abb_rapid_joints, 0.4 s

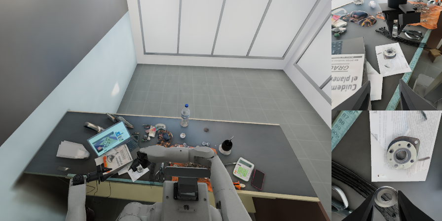R joints -69 0 93 87 15 -46 83, 399 270 69, -2 3 -100, 74 68 1, 29. L joints -43 40 46 -106 32 4 83, 311 497 146, 44 -81 -38, -88 -47 0, 38. Camera -67 67 1247, 67 4 -74, 5 -100 -1
T_ROB_R: MoveAbsJ [-68.8,0.1,92.8,87.2,15.4,-45.7,82.6], vmax, fine, tool0;
T_ROB_R: g_MoveTo 29.3;
T_ROB_L: MoveAbsJ [-42.8,39.7,46.1,-105.9,32.3,3.6,83.5], vmax, fine, tool0;
T_ROB_L: g_MoveTo 38.1;

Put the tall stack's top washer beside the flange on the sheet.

T_ROB_R: MoveAbsJ [-67.9,6.8,93.6,81.9,15.6,-44.4,82.4], vmax, fine, tool0;
T_ROB_R: g_MoveTo 27.0;
T_ROB_L: g_MoveTo 39.1;
